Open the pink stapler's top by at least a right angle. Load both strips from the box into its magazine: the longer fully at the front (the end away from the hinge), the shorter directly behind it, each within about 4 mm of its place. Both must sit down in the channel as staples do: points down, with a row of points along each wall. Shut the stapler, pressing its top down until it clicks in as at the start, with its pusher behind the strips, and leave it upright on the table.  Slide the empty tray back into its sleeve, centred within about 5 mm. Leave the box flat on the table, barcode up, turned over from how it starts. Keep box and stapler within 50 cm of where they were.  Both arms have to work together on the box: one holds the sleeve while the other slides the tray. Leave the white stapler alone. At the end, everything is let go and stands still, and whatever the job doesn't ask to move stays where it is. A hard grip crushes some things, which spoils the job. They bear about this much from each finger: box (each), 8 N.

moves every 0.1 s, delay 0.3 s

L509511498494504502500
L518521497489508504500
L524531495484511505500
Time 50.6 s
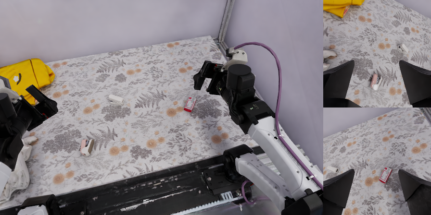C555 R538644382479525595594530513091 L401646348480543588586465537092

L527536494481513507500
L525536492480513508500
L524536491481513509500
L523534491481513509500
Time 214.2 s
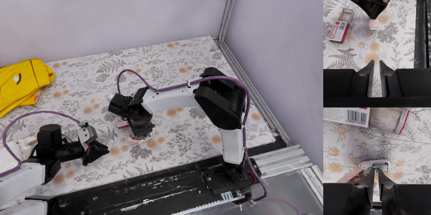C555 R480694351491594534588491546010 L450686332584535541544499410012

hold
hold
hold
R501500499499500499511
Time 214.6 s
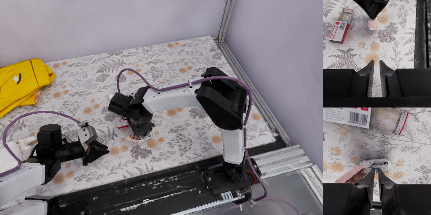C555 R479694352490593535588492546010 L450686332584535541544499410012

R501500499499500499511
R501500499499500499509
hold
hold
hold
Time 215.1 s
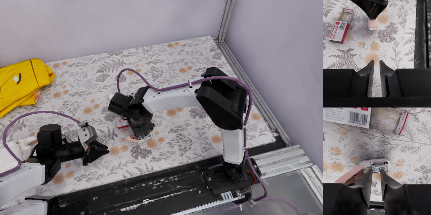C555 R480694352490593534588492546019 L450686332584535541544499410012

hold
hold
hold
R498495500
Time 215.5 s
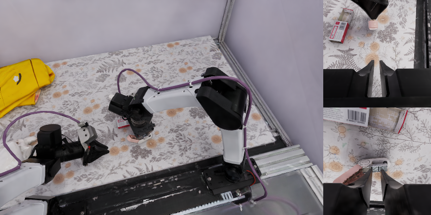C555 R480694351491594534588491546019 L450686332584535541544499410012

R498491500
R498486500
R498483500
R498485500
R498488500
R498492500
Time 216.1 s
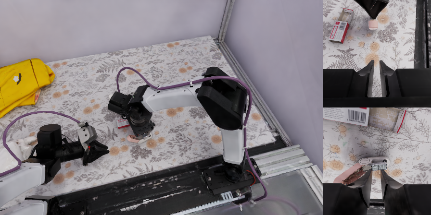C555 R480692351492594534588491546019 L450686332584535541544499410012

R498495500
R497495500
R497495500
R497496500
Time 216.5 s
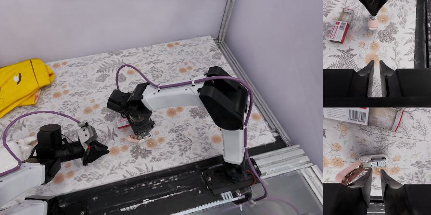C555 R480690351493594533588490546019 L450686332584535541544499410012

R498498500
hold
hold
hold
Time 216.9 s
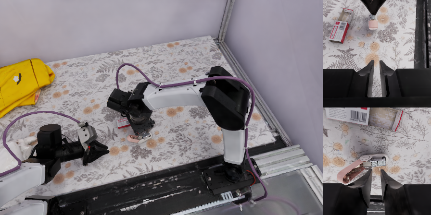C555 R480688351491594534588491546019 L450686332584535541544499410012

R502500502501493504500 L513502507500497500500
R504499503502486508500 L526504514500495500500
R507499503503480511500 L537505521500493500500
R510499505503478512500 L539504526501490499500
R507501508503476513500 L524497527503489499500
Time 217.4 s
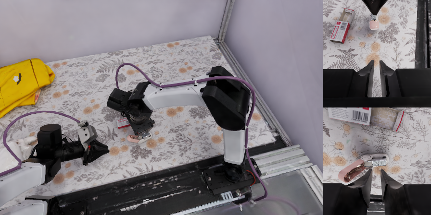C555 R480688351487593534586494551019 L452687333584536541544498410012

R505503508503475513500 L512489526506490498500
R504505506503474513500 L503484521507492497500
R502505505503473514500 L500488514505494498500
R502505505503473514500 L501491509503496498500
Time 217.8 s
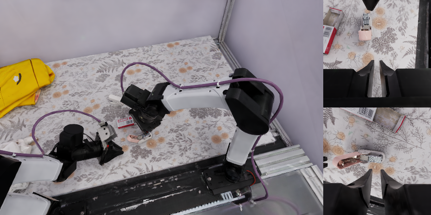C555 R484686352469590531574502567019 L462691336582540542547496412012

R502504505504472515500 L501493507503497499500
R501505505504472515507 L501493505503498499500
R501505503504471515507 L501495504
R500505502504471515510 L501496502
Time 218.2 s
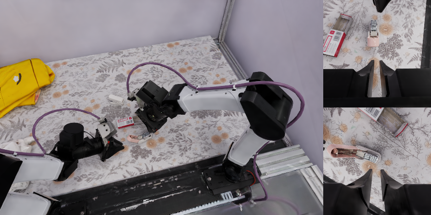C555 R487686354453585524557509582019 L462689338580538546551498414012

R501505501503471516505 L501497501
R501505500503471516508 L501498500
R502506500503470517506
R501506498503470517509
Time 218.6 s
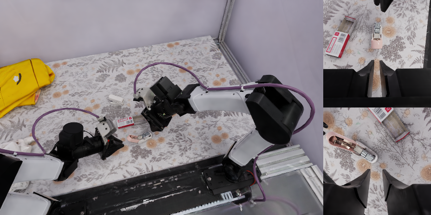C555 R489687356439578513536512593029 L462688339580536548552499415012

R501508496503470516506
R501511493502469515508
R502513491501469515506
R502513491500470516506
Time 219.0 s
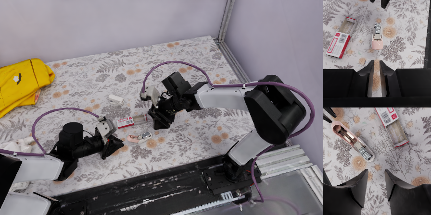C555 R491686359427568501511511599038 L462688340580536549552499415012

R502510491500470516500
R498507491500470517500
R496506490500471517500
R496505488499478514500
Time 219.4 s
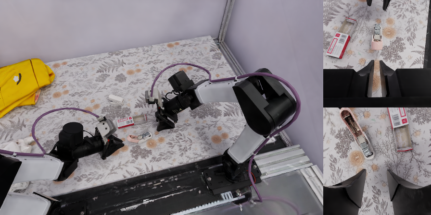C555 R492690359422560483485509598045 L462688340580536548552499415012

R497506486497480513500
R497505485497480513500
R497505488496483512500
R500504488495488509500
